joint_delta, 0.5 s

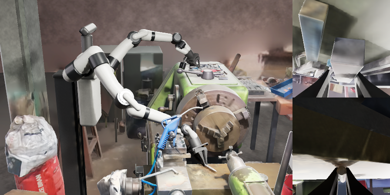R joints -36 15 -34 -50 -95 -3 -54, 626 -284 -265, 44 -47 -77, 77 64 5, 10. L joints 44 154 39 -61 -6 -39 -24, 602 504 27, 53 30 -79, -61 78 -12, 30. Camera 494 -1751 610, -10 93 -34, 99 11 0

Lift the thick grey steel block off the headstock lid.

R501503496494504501498534 L499499500499499501500470
